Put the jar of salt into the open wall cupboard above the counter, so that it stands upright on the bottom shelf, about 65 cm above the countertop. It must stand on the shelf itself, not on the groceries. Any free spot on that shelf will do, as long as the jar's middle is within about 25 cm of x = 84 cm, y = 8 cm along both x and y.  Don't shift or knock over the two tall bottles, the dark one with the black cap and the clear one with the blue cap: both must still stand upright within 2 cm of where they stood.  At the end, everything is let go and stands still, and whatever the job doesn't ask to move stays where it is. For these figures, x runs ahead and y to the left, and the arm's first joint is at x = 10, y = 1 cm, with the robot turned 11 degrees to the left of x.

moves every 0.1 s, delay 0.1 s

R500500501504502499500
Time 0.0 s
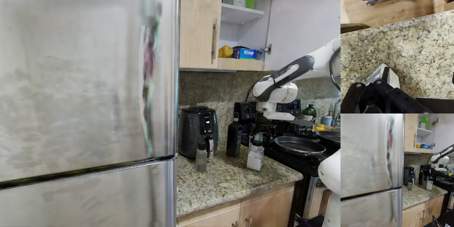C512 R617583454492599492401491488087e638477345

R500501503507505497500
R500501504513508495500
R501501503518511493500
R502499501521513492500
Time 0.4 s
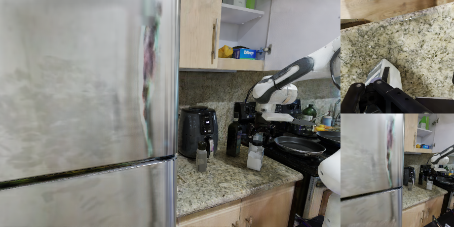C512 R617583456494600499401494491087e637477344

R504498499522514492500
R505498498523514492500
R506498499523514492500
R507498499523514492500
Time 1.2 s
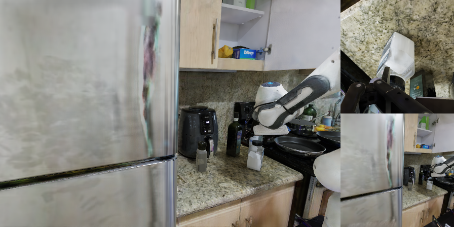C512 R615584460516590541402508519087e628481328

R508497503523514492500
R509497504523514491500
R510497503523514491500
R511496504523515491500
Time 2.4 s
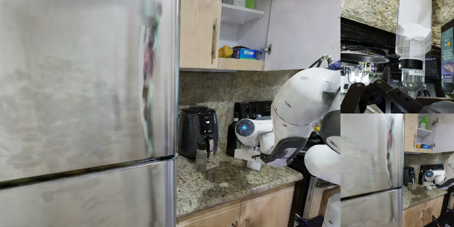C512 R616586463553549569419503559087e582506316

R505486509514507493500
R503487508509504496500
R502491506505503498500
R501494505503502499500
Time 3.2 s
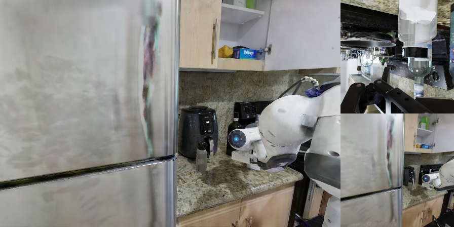C512 R618583465561535571424500565087e573517314

hold
hold
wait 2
R509506510
R517512521
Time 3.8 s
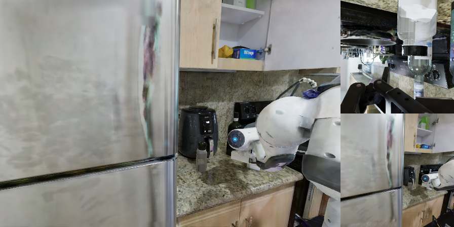C512 R618583466562534571424500565087e572518315

R519514525
R522514531
R520512531
R517510529
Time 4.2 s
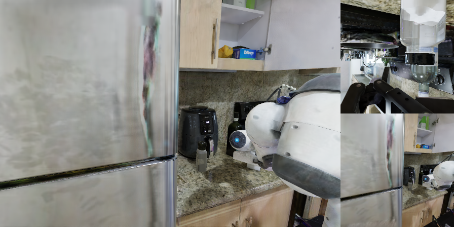C512 R624587472563535569426500567087e565522325

R513509525501497499500
R509507521501497499500
R503504515501496499500
R501502513501496499500
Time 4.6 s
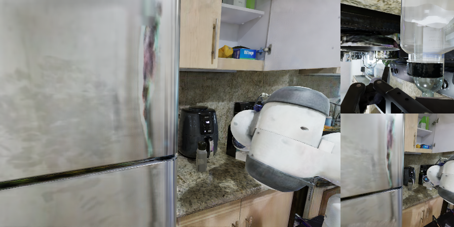C512 R630591478563535569426500568087e558528336

R499501511500496500500
R500501510500497500500
R500501511500497500500
R500502511500497500500
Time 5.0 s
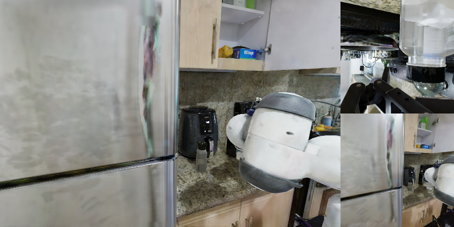C512 R632591481563534569426501567087e556531340

R500502511500497501500
R499502510500497501500
R498500507500497501500
R496500506500497500500
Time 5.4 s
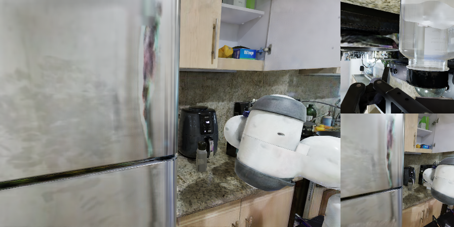C512 R634592483564534569426501567087e555533343

R494499504500497500500
R494499503500496501500
R494498503500497501500
R495498503500497501500
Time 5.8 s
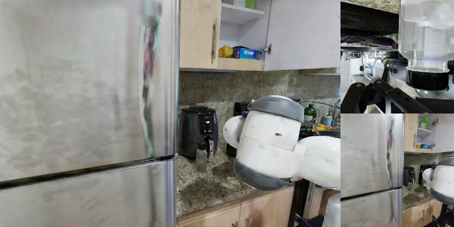C512 R634593483563534570426501567087e555533344

R496497502
R498497502
R499496502
R500497501
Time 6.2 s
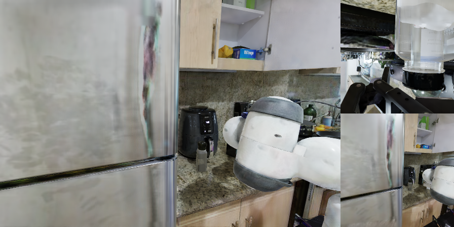C512 R633593484562534571424501565087e555534344

R500498501
hold
hold
hold
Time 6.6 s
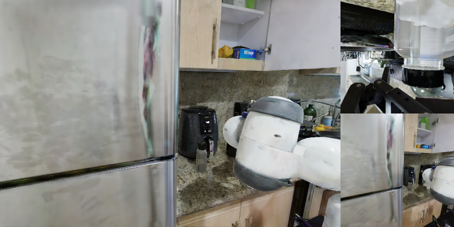C512 R633592484561534571424500565087e555534344

hold
R500501500500500500460
R500501500500500500460
R500501500500500500460
R500501500500500500460
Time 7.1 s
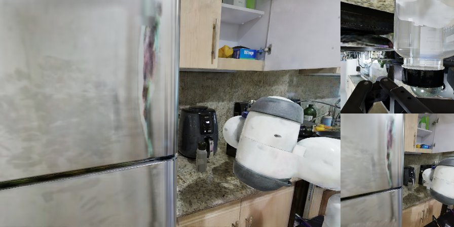C512 R633592484561534571424500565071e555534344

R500501500500500500460
R500501500500500500460
R500501499500500500460
R500501499500500500460
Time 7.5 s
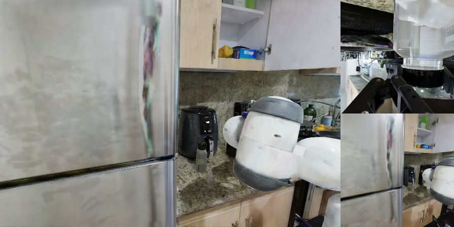C512 R633592484561534571424500565054e555534344

R500501499500500500460
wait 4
R498490498
R496480496
R492462494
R489443491
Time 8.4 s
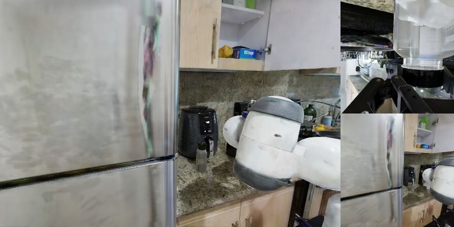C512 R632591484561534572424500565054e556531342

R487425488
R488417483
R489419481497499500490
R491423480495496500490
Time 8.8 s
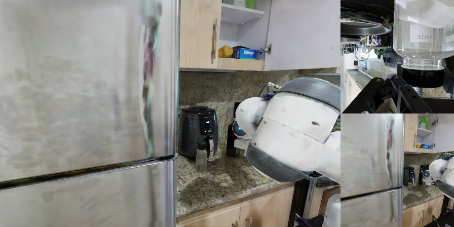C512 R625567483559531574422497563054e565520331

R493426481495491500490
R494427483495488499490
R495426484496484498490
R494426485496482498490
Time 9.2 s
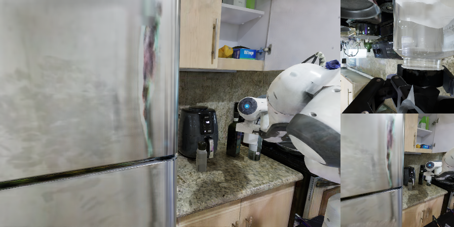C512 R621547480551532580416497555054e578508318

R492426487496479498490
R490427488496476498490
R488429491496474498490
R487429494496473497490
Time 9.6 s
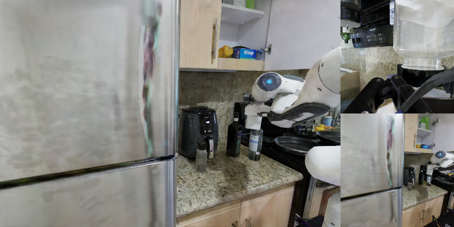C512 R617524475533532589407497536054e599501307

R486429497497472497490
R486430499496472497490
R487431500496473497490
R486433501495473496490
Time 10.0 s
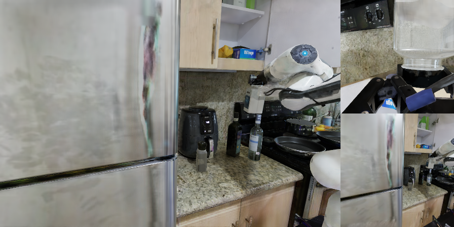C512 R613501471508530595400497509054e629496301

R484432502495472496490
R482432502496471496490
R480431500496471495490
R478430499497471495490
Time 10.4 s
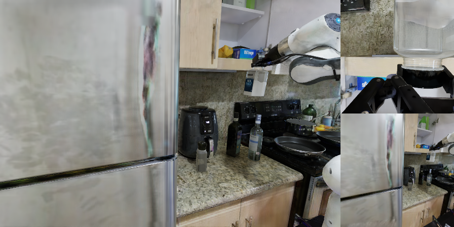C512 R610478470483531594402497483054e658496307

R476430498497472495490
R474429498497472495490
R471429498498473495490
R468428499498474494490
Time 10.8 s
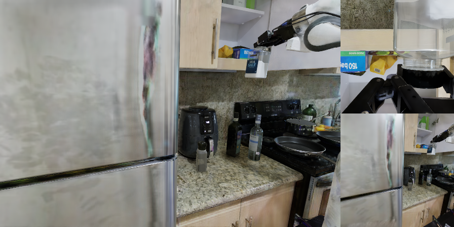C512 R607456466461531587409496460054e676498320

R466427499499477494490e497475562
R462426500499479494490
R464448505499484494490
R467470509499489493490
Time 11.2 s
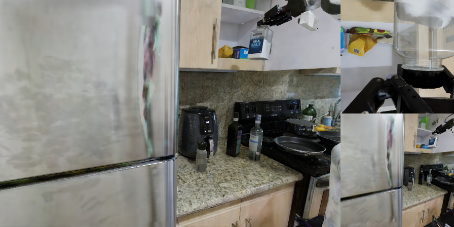C512 R605434462445530578418496443054e681496333

R470490512499492493490
R472501512499494493490
R474504510500494494490
R475504508500494494490
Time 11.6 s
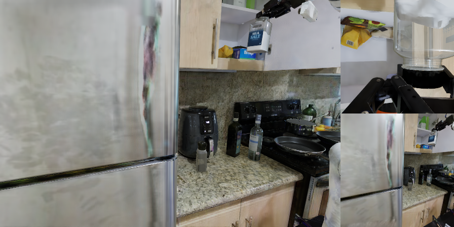C512 R603428463443531576420497440054e679493338

R478503507500495495490
R485501505500497497490
R493499503
hold
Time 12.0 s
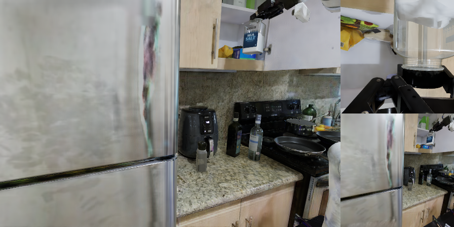C512 R597429465441534573422500437054e677491341

R504500499
R504501498
R503502498
R502503498
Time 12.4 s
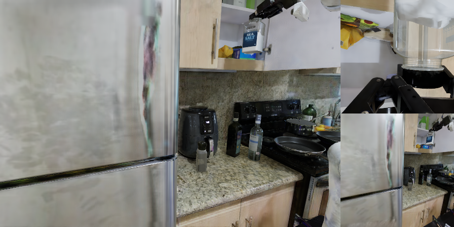C512 R597428466441534573422500437054e676490341

R501503498
R500503498
R499503499
R499503499
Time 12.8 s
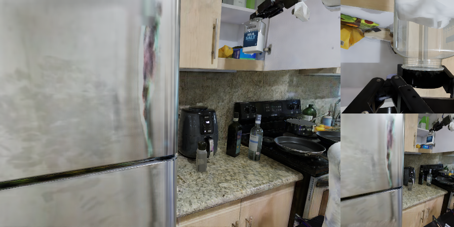C512 R597428465441534573422500437054e676490341

R499503499
R499502499
hold
hold
hold
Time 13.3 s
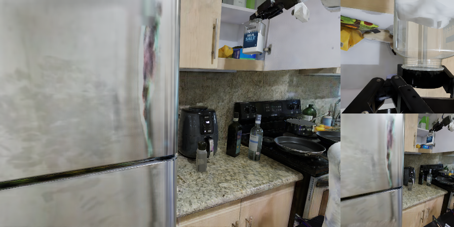C512 R597429465440535573423500437054e676490341

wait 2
R498490514500502500490
R497481528500503500490
R496476542500505500490
R493473552500505500490
R489472557501505500490
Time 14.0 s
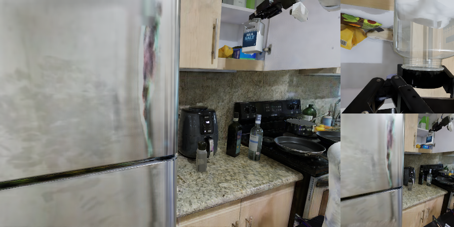C512 R598427470442535574421499439054e674489344

R489475546501504499490
R489476545502504499490
R489476546502504499490
R490476550502505500490
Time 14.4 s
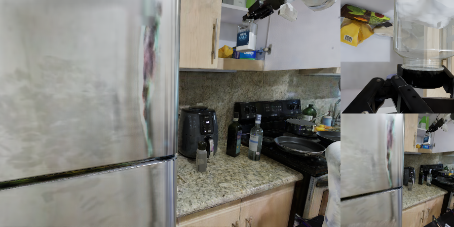C512 R595424483445535576419499442054e665483352

R492479542502504499490
R490480543503504499490
R489481544503505499490
R488481548503505499490
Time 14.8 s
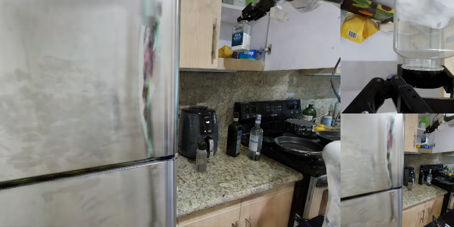C512 R594422495448536577417498445054e657480360

R490482539503505499490
R488482538504505498490
R488484536503505498490
R489483527504505498490e438499521
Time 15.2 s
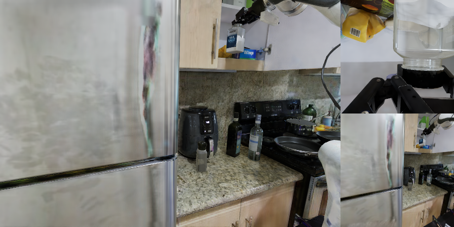C512 R592422509450536579415496447054e645479369

R492480518504506496490e429501516
R489482516504505495490
R491486513503505494490
R488496523502506493490
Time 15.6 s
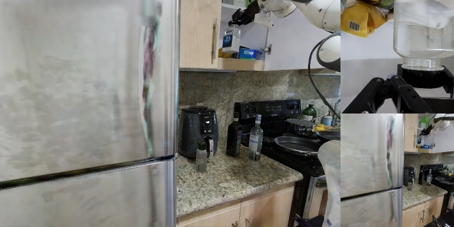C512 R590420516450533580414494448054e630479374

R485503528502507494490
R487505527501506495490
R487509522501505495490
R489508515501503496490
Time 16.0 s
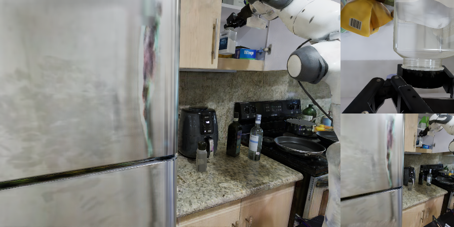C512 R586424526456534583411498454054e618483382

R491504508
R495500503
R499498501
R501499500
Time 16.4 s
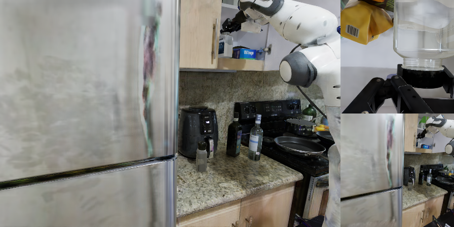C512 R584427529458536584411500455054e615484384

R501501499
R500502497
R501502495
R502503493
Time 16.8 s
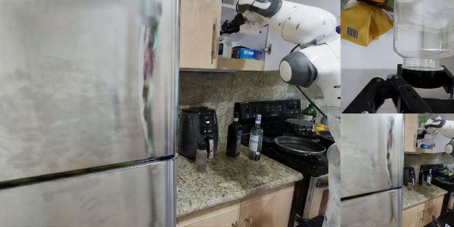C512 R583429530459534585410500457054e614484383

R503503493
R503503494
R502503494
R502503495
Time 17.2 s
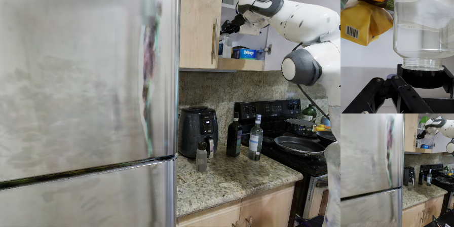C512 R583429530459533585410500456054e614483381

R502503495
R502504495
R502504496
R502503497
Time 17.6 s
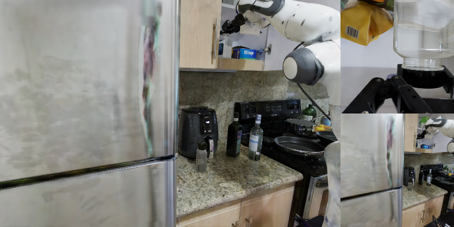C512 R584429529459533585410500456054e615483381

R501503499
R501503500
R500503500
R500503501
